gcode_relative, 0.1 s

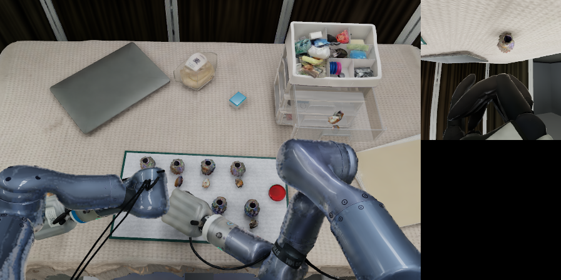R 259 40 32, 0 -1 -100, 37 93 -1, 16, tips -14 99 108, -30 119 133, -30 80 81, -46 82 72, -61 84 62. L 295 350 90, 83 30 -46, -34 94 -1, 52, tips 24 92 119, 42 137 132, 35 83 75, 52 79 71, 66 78 58. Camera 9 -4 871, 49 -1 -87, 0 -100 1

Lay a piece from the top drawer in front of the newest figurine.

T1 G91 G1 X0.1 Y0.3 Z0.3 A0.1 B0.1 C-0.1 S0.0
T2 G91 G1 X0.8 Y-1.2 Z-0.5 A-0.1 B-0.1 C0.0 S58.6
